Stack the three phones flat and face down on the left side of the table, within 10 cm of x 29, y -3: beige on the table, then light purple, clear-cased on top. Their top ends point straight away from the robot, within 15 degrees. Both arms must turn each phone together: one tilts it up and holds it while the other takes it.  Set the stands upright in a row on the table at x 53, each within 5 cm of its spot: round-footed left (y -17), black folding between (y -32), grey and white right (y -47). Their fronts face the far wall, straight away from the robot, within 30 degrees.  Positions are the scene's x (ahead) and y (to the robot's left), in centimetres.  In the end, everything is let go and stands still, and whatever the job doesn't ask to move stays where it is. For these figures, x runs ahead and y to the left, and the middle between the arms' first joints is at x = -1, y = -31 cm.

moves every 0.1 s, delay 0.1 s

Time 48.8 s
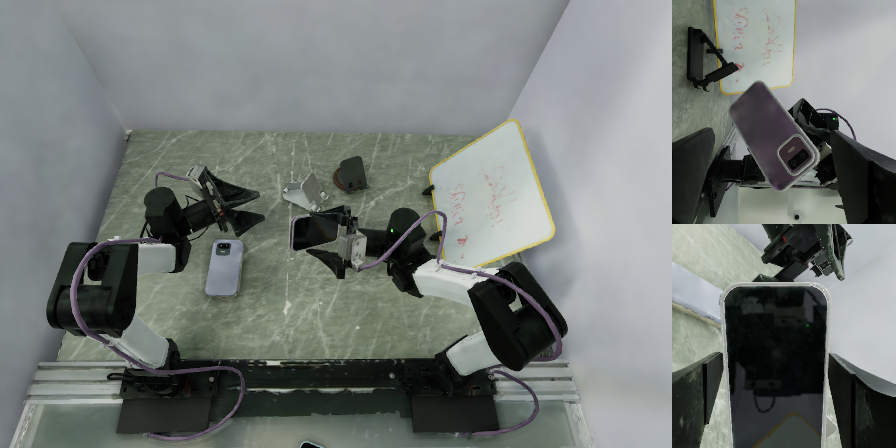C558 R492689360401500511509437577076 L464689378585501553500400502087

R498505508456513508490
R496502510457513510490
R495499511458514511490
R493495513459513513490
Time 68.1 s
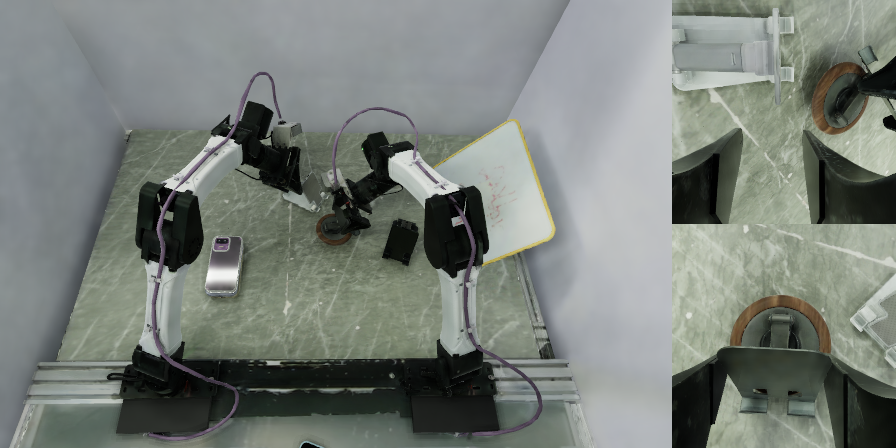C558 R508720387426564479470497595068 L482714407559577523577455455044

R503532494497500496490
R503529492496500496490
R503527490495499496490
R503519491495499497490
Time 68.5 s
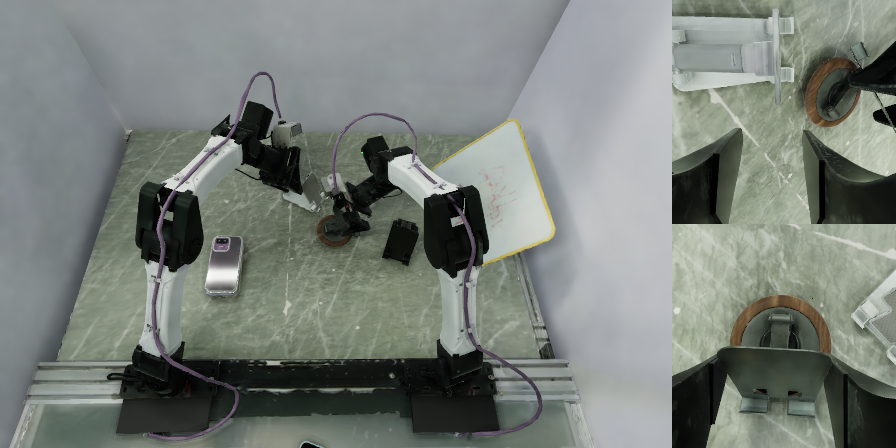C558 R508724388427565480470496595068 L482714407559577523577455455044

R502512491495500497490
R502512491495500497519
R502512491495500497519
R502512491495499497518
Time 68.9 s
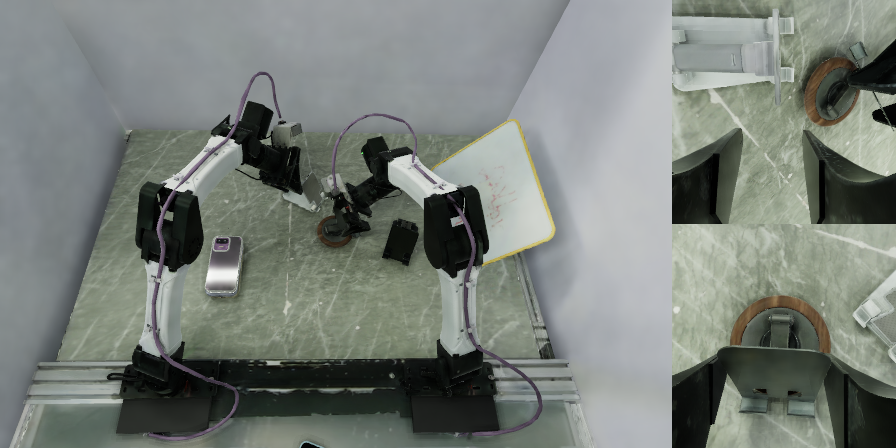C558 R508724388427565480470496595084 L482714407559577523577455455044

R502513491495499497500
R502512492495499497500
R502512493495500497500
R501512494496500498500
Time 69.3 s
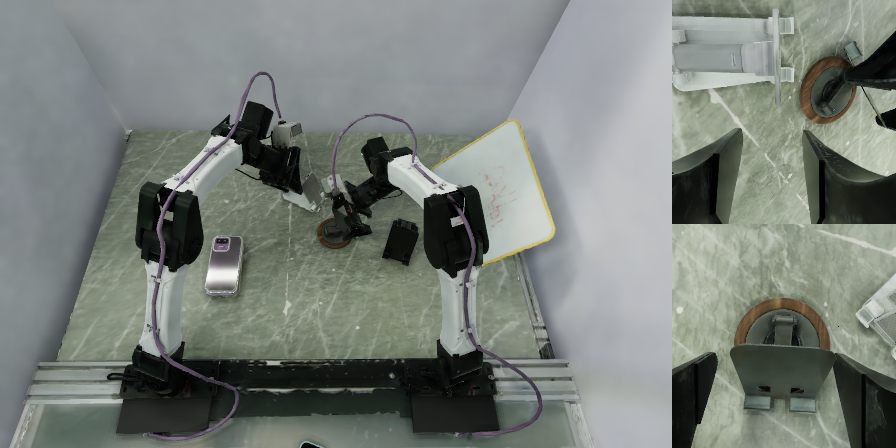C558 R509724387427565479470497595086 L482714407559577523577455455044

R506508494496499497500
R512503493495499497500
R521491495494500498500
R530479498494502498500
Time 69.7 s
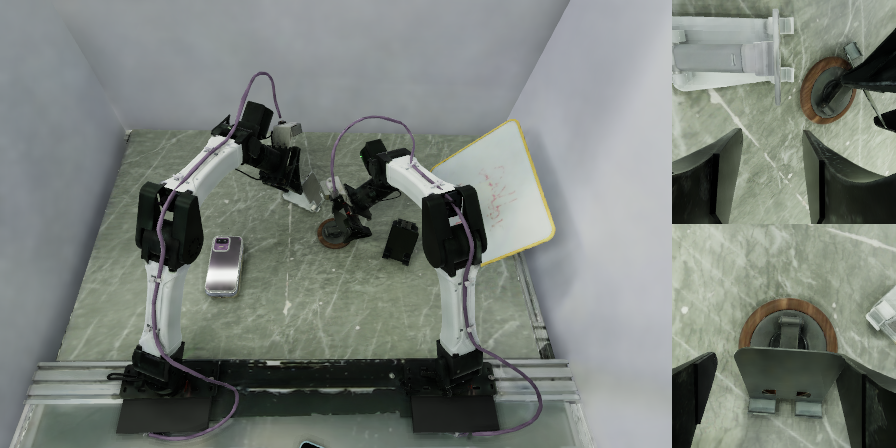C558 R509725385428566476468499595087 L482714407559577523577455455044

R538469500490508499500
R543463503487514500500
R549463499483521501487
R552462494480526502487
